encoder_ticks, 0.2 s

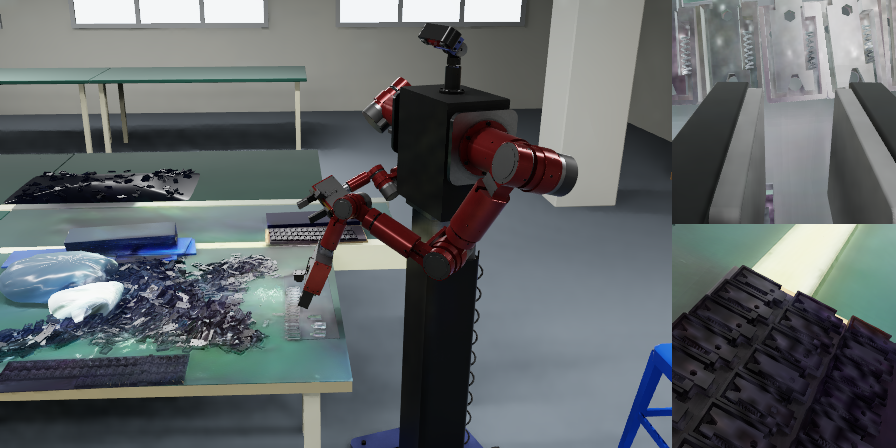R joints 51 -91 77 115 -49 -15 -154, 280 -428 94, 91 2 -41, 14 -95 28, 78. L joints -106 -116 138 -84 15 94 -26, 462 109 45, 34 -15 -93, -39 -92 0, 14. Camera 953 1674 855, -33 -88 -34, -94 35 0
2628,1015,2922,3359,1488,1879,292,78,846,729,3616,1088,2217,3122,1757,14

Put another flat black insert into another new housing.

2628,1015,2922,3359,1488,1879,292,78,750,725,3629,1226,2135,3064,1712,14
